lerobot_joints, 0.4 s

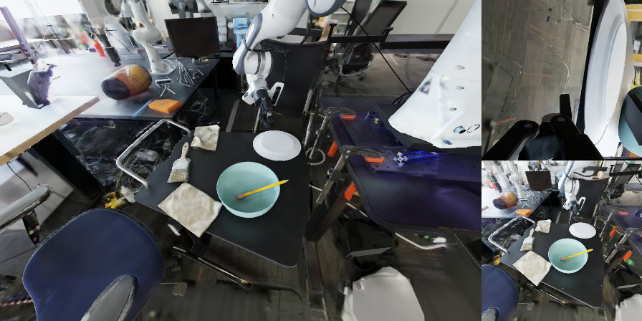R joints -27 81 -21 -66 46 77 -85, 406 -204 23, -31 85 -43, -16 40 90, 45. Camera 430 471 437, 11 -71 -70, -99 -14 -2
{"j1.pos": -27.2, "j2.pos": 80.7, "j3.pos": -21.2, "j4.pos": -65.7, "j5.pos": 46.3, "j6.pos": 76.8, "j7.pos": -84.5, "grip.pos": 51}

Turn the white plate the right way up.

{"j1.pos": -29.3, "j2.pos": 84.1, "j3.pos": -20.7, "j4.pos": -58.9, "j5.pos": 45.7, "j6.pos": 73.0, "j7.pos": -82.3, "grip.pos": 51}
